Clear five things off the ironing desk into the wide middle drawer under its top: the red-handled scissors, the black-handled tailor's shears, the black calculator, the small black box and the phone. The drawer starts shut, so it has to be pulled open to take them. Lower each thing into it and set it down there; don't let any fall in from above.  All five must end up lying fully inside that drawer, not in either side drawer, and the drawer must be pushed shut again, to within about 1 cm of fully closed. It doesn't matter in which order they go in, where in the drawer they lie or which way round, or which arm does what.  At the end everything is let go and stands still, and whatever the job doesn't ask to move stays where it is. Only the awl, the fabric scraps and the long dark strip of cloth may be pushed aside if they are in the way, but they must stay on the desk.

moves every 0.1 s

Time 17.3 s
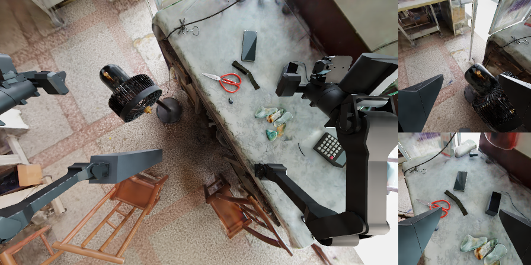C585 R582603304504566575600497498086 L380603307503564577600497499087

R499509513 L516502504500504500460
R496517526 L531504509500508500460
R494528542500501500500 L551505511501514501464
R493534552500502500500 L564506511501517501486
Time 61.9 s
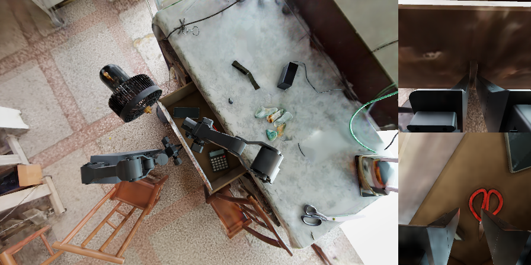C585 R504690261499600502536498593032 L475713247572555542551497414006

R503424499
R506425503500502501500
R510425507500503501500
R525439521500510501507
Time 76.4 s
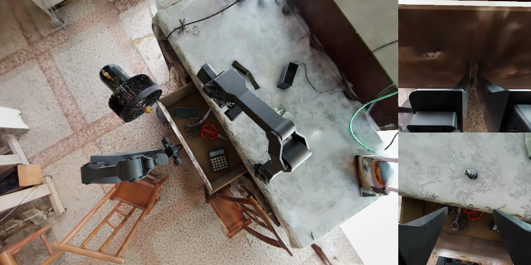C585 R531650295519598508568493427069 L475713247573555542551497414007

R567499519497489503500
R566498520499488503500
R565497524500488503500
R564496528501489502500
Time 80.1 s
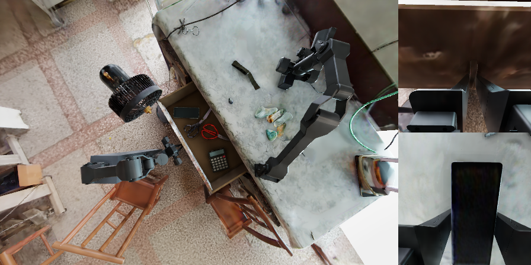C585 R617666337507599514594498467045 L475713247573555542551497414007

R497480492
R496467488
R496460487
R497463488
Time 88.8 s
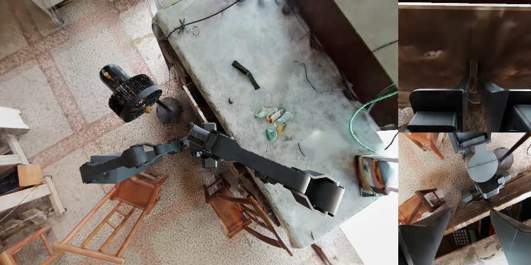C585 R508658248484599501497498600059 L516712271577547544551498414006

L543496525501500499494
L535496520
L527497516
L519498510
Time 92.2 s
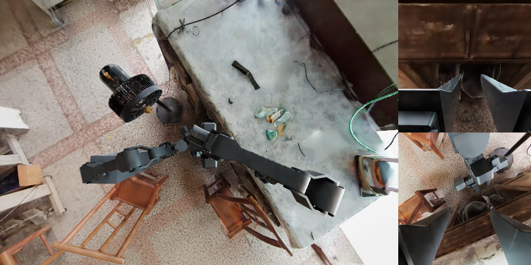C585 R508658248484599501497498600059 L503709263577548542549498413030

L496498497
L501498500
hold
hold
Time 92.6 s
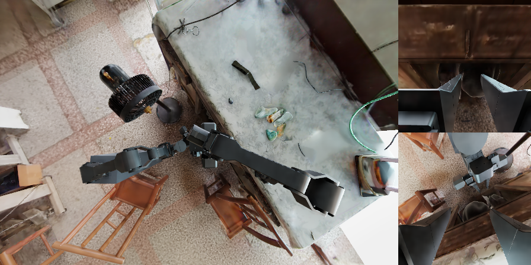C585 R508658248484599501497498600059 L502708262577547543549498413030

hold
hold
hold
hold
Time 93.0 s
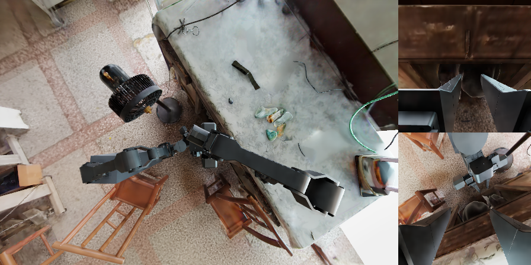C585 R508658248484599501497498600059 L502708262577547543549498413030

hold
hold
hold
hold
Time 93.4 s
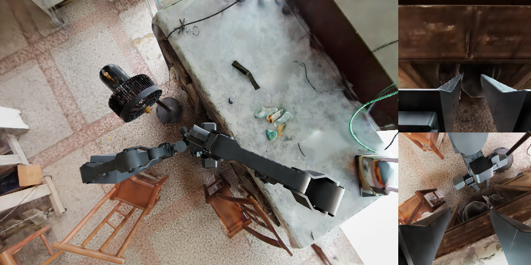C585 R508658248484599501497498600059 L502708262577547543549498413030

hold
hold
hold
hold
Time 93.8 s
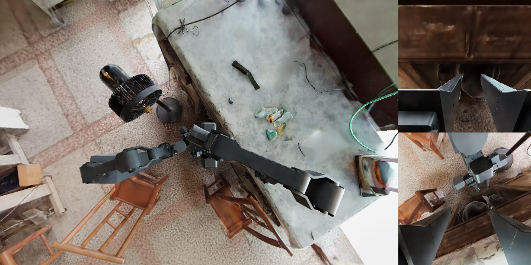C585 R508658248484599501497498600059 L502708262577547543549498413030

done
